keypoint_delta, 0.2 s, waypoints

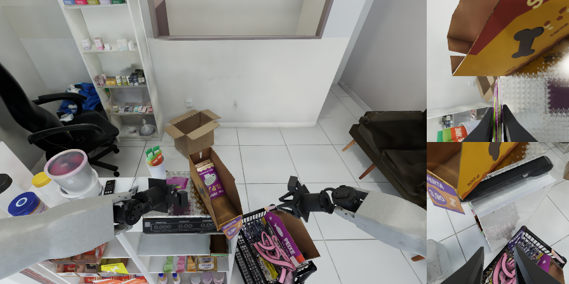R 242 663 408, -68 64 36, 47 -1 89, 29. L -131 599 433, 43 53 73, 3 80 -60, 10. Base. Camera 852, 0 67 74, 100 0 0

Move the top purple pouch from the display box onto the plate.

R500500500498500496502500504 L497503524502483513502497500
